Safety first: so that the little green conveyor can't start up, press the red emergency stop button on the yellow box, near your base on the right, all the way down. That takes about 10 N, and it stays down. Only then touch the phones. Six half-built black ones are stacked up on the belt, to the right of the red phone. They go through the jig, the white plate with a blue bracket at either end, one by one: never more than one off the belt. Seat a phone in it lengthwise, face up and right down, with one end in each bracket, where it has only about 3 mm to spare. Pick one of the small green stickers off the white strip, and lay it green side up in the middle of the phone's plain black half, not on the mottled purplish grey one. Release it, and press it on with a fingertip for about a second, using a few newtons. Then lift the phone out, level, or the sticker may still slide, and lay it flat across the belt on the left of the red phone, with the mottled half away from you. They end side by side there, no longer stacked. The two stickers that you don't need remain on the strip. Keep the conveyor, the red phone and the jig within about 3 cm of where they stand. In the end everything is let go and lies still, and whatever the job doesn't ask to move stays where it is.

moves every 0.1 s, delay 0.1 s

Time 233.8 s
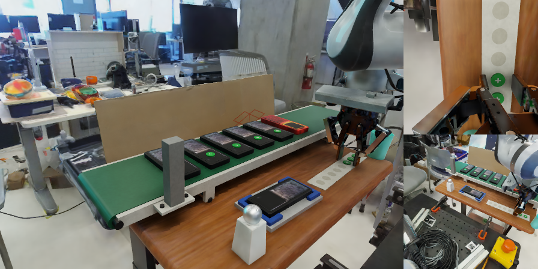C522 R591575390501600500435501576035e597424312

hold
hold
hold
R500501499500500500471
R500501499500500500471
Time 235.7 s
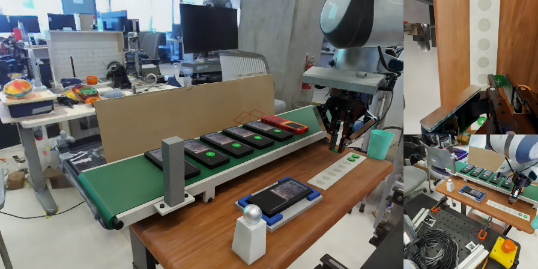C522 R575564382500600499434500576016e594418302

R451493445501504499490
R451493449502504499490
R451492452503504500490
R450491452503504500490
R450491453503504501490
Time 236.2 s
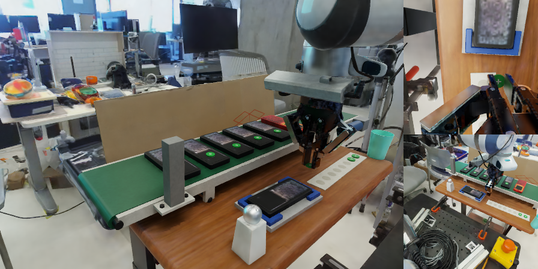C522 R553565363501600498436502577016e588415293

R449492453503504501490
R451495455503505501490
R452499456503505501490
R469504471502504501490
R485509485502503500490
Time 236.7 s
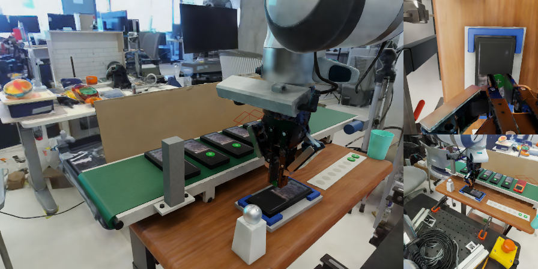C522 R533565345501600498438502579016e583415286

R499512498503503500490
R503513505503503500490
R502512505503503501490
R501509504502503501490
R499505504502503502490
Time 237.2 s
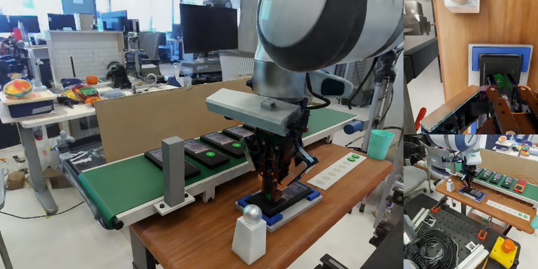C522 R533569344503600499438502579016e581417286

R498502503502503502490
R497500503502502502490
R497499503501502502490
R497499503501502502490
R497499503501502502490
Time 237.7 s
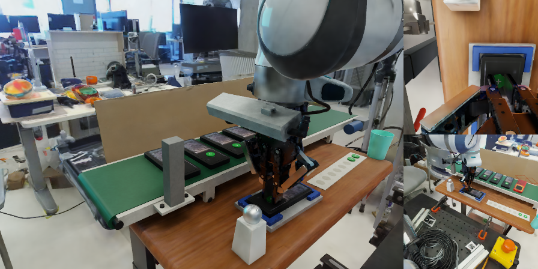C522 R533570344502600499439502579016e580417286

R498499502501502502490
R498499501
hold
hold
hold
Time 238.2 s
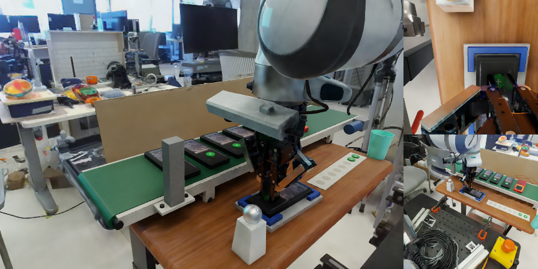C522 R532570345501600500440500580016e580417287

hold
hold
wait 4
R502500499500500500514
R502502499500500500513
R501501499500500500513
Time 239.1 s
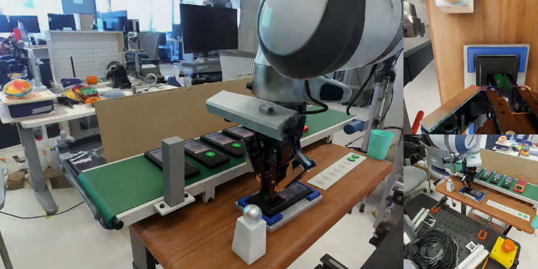C522 R532570345501600500440500580026e580417287

hold
R501495499
R502489498
R501488499
R501487499
R502490499500500499471
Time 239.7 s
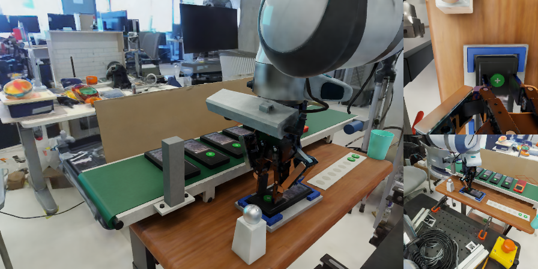C522 R532568345500600501440499580029e581417286

R503493498500500499471
R504498498500499498474
R504502498499499498485
R504502498500499498494
R504504499
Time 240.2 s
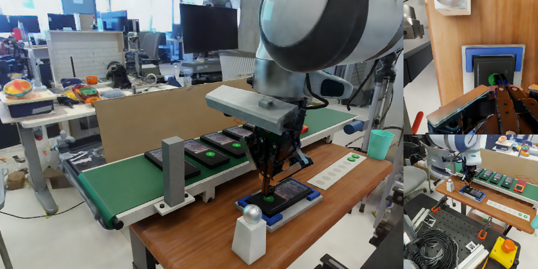C522 R532568345499600501441499580001e581416286

R503505499
R503507499
R502508498
R502507498
R501506499
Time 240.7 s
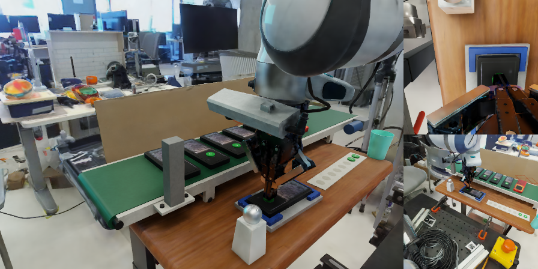C522 R533569345500600500441500580001e581417286

R500504500
R500503500
R500503500
R500503500
R500503500
R500503500
R500503500
R500502500
R500502500
R501502500
R501502500
R501502500
R501502500
R501502500
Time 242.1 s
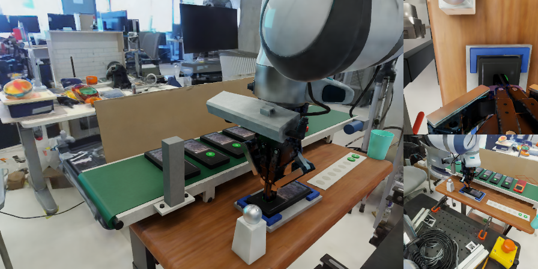C522 R532570345500600501440499580001e580417286

R501502499
R501502499
R501502499
R501502499
R501502499
R502486499
R502470499
R502463498
R502457497
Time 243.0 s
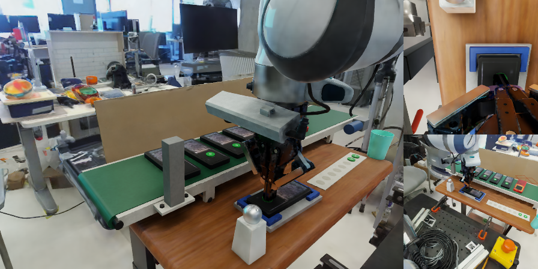C522 R532568345502600502439499579001e581416285

R503462498498502501500
R505470499497502501500
R513480504497502501540
R520488509498501501540
R522494511498501501540
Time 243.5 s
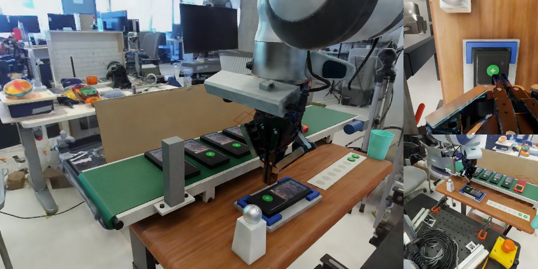C522 R533562347502600502440499580013e584414284

R521499511498500501540
R514503508498499501540
R507508505499499502540
R501511503499499503535
R498513501499499503526
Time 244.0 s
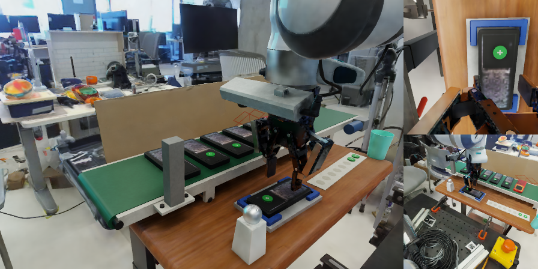C522 R539566349503600501441501581060e583415286

R497513501499499503517
R496511502499499503507
R495508504499499503500
R495506505499499503500
R494502506499500504500
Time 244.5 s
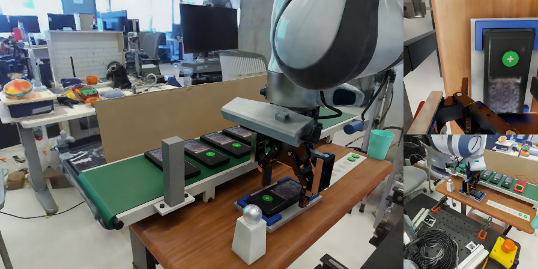C522 R540573348504600501440501580076e580418288

R493500506499500504500
R493497506499500504500
R493494506499499504500
R492493506498499504500
R492492506498499503500
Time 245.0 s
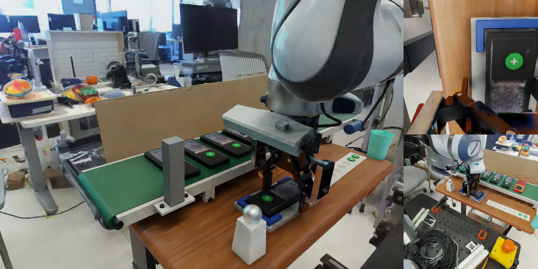C522 R540575348504600502440501580076e579419289

R493492506499500503500
R493492505498500503500
R495493503498500503500
R497494501
R499495499
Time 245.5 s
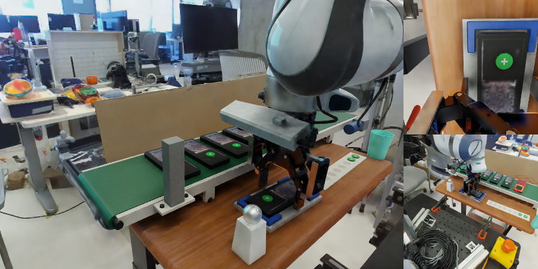C522 R538574350501600501440499580076e579419290

R500496497
R500496496
R500497496
R501498498
R502499498
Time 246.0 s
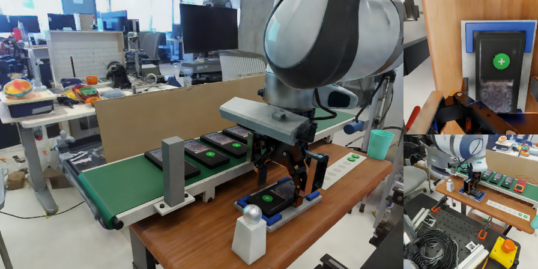C522 R538573350500600500440500580076e580419290

R502500499
R503500499
R503500499
R503500499
R502500499
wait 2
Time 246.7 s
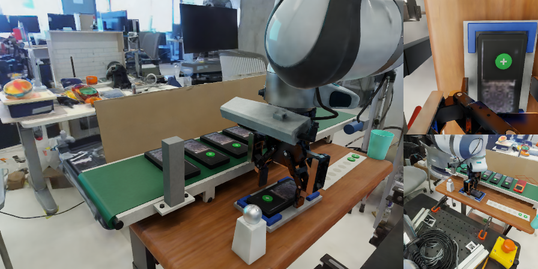C522 R538573349501600500440501580076e580419290

hold
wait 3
R500501501501500500460
R500501501501500500460
R500501501501500500463
R500501501501500500473
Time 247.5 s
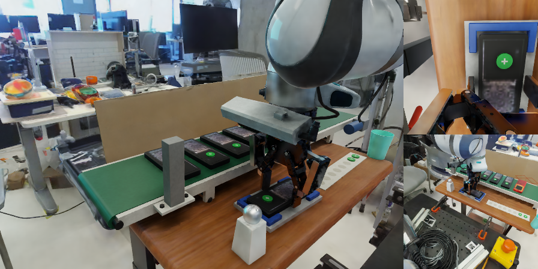C522 R538573349500600500440501580053e580419290

R500501501501500500483
R500501501501500500483
R500501501501500500483
hold
R501494498
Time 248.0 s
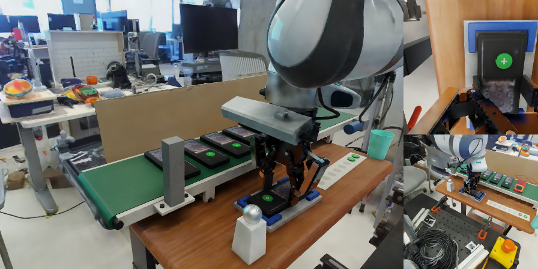C522 R538573349500600500440500580053e581418290

R502487495
R502474495
R501462495
R495450497499489499490
R490442498498478499490
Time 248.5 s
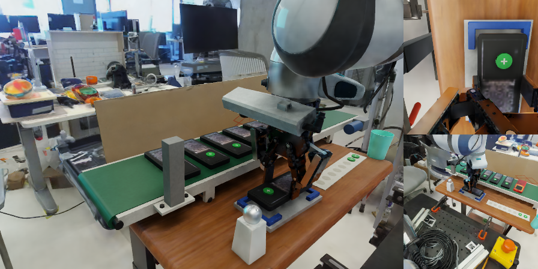C522 R538566350500600502438498578053e583415287

R475452502498469499490
R462464508498464499490
R449480514498462498490
R440493518499461497490
R435502523499460496490
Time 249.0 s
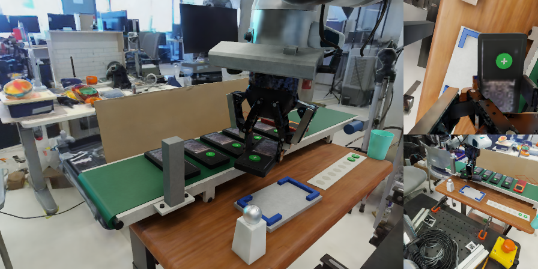C522 R524551350497600502411497546053e587412284

R433508526499460496490
R433511527499460496490
R433511526499460496490
R433510518499460497490
R434509510499460497490
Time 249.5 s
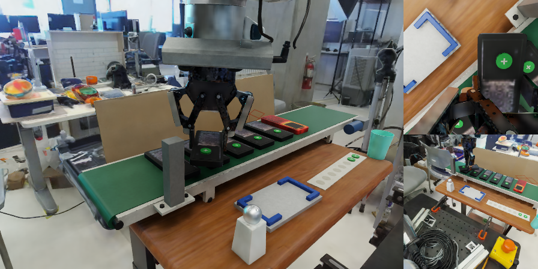C522 R501551355498600502400498497053e577420289

R435508497498460497490
R437507487499460497490
R441509481499460497490
R444512478499460497490
R462517488499472497490
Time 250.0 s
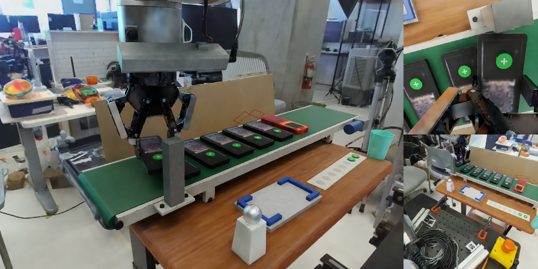C522 R479553347498600501414499449053e569429292

R478522499499484497490
R491522508500492498490
R497520512500496498490
R498516512500497498490
R497513512
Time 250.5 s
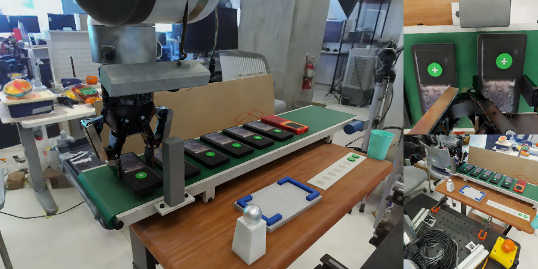C522 R475559344500600500421500439053e565435293

R497510512
R497509512
R496507512
R495506511
R495505510
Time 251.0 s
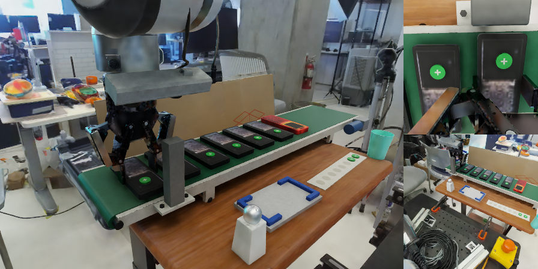C522 R476561345500600500421500438053e565436294

R494504510
R494504509
R495504508
R496503504
R498502501
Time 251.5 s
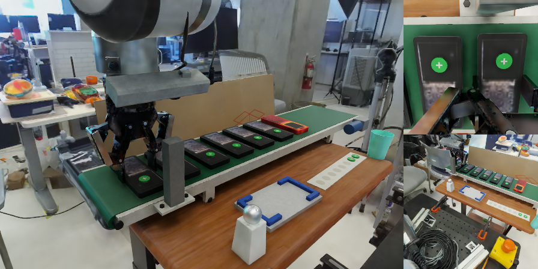C522 R475562348500600501422500437053e564437295

hold
R501501498
R502501498
R502501497
R502501497
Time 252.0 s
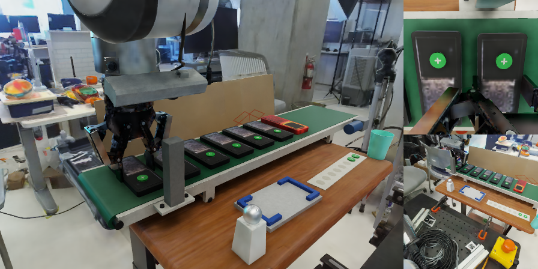C522 R474562348500600501422500437053e564438296

R502501498
R502501498
R502501498
R502501498
R502501498499500500514
R502500498499500500511
R502500498500500500511
hold
R499479502
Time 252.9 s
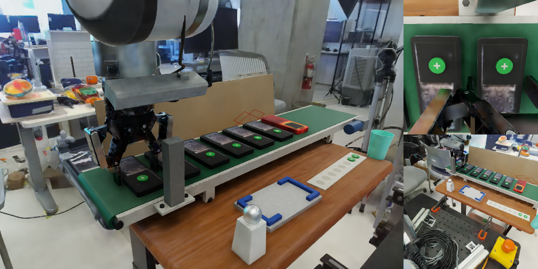C522 R475563347501600500422501437064e564438295

R499462502
R499450502
R501443501
R502441500500500500525
R503442499500500500525
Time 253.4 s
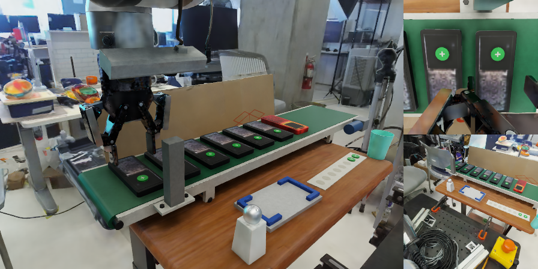C522 R474550348500600501422500437067e567434294

R503458499500500500522
R502474499500500501512
R502488499
R502496498
R503498498
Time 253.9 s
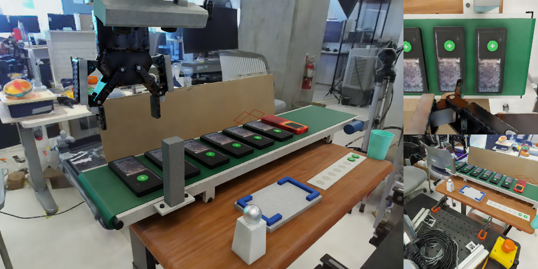C522 R474540348500600501422500437088e570429292

R503498498
R502497498
R502497498
R501496498
R501497499
R501497499
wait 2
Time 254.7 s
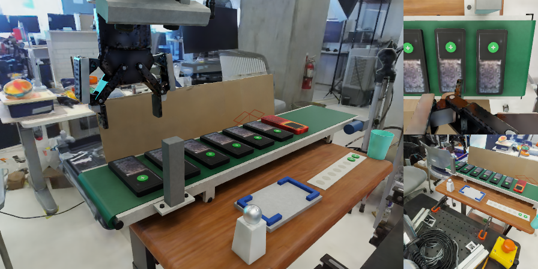C522 R475539348500600501422500437088e571428292

hold
R498501500
R498501501
R498501501
R498501501
R498501501
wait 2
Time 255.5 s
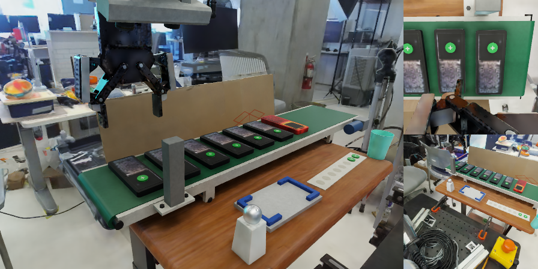C522 R475539348499600500422500437088e571428292

hold
hold
hold
hold
hold
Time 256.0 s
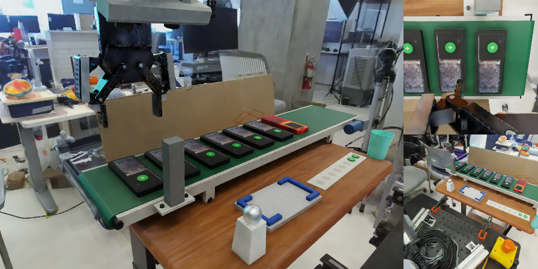C522 R475539348499600500422500437088e571428292

hold
hold
hold
hold
hold
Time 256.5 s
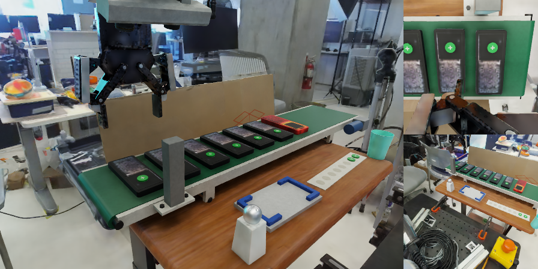C522 R475540348499600500422500437088e571428292

done
